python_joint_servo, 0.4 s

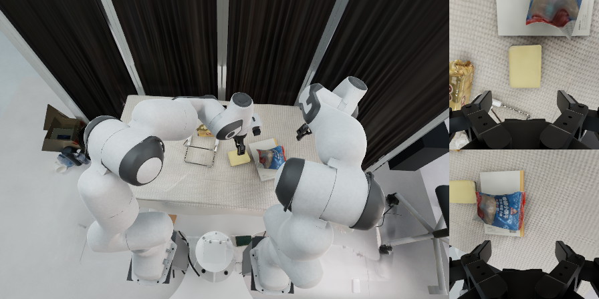R joints -64 -6 45 -132 16 119 -92, 453 -367 230, -7 20 -98, 32 -92 -21, 85. L joints 11 15 -48 -128 16 137 -22, 436 -70 149, 0 0 -100, -94 -33 0, 85. Camera -122 -34 1190, 45 1 -89, 7 -100 2
right.servo_j([-1.114, -0.107, 0.778, -2.298, 0.273, 2.070, -1.614])
right.gripper.move(0.085)
left.servo_j([0.192, 0.267, -0.834, -2.231, 0.285, 2.391, -0.382])
left.gripper.move(0.085)

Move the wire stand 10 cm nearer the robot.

left.servo_j([0.207, 0.253, -0.833, -2.241, 0.278, 2.390, -0.346])
